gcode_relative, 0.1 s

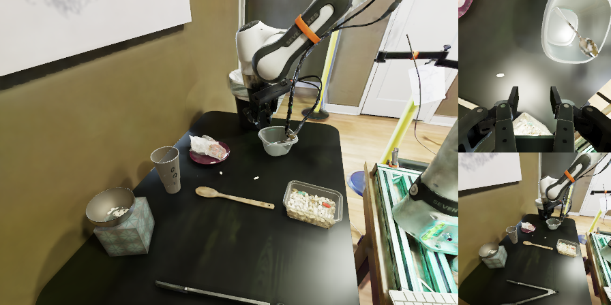R 514 -182 218, -15 -17 -97, -66 -71 23, 45. Camera 341 560 637, 32 -74 -59, -93 -38 -3

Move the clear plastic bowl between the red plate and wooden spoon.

G91 G1 X4.8 Y-7.9 Z-6.1 A-0.1 B0.0 C-0.7 S40.5
